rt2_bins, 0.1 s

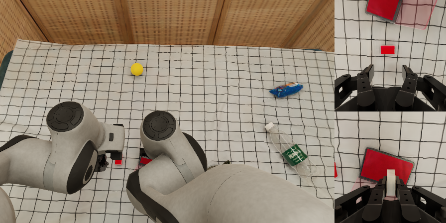R 385 20 75, 0 1 -100, 4 -100 -1, 14. L 384 196 107, -2 0 -100, -100 -3 2, 51. Camera 231 -1 870, 37 1 -93, 3 -100 0

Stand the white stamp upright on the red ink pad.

0 128 128 127 128 128 128 254 127 135 133 128 128 128 101
